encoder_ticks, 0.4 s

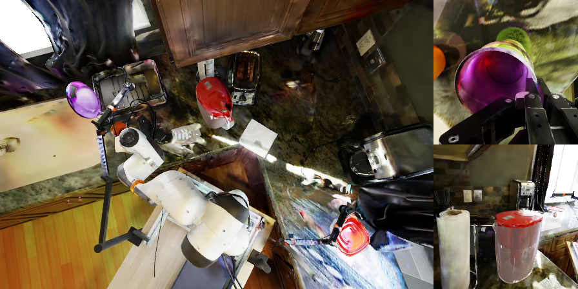R joints 58 -18 24 -150 9 141 -96, 73 443 135, 2 13 -99, -18 -97 -13, 6. Camera 37 39 1354, 18 10 -98, 50 -86 1
2703,1846,2317,345,2147,3652,959,6

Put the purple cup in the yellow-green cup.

2704,1848,2313,345,2153,3653,952,36
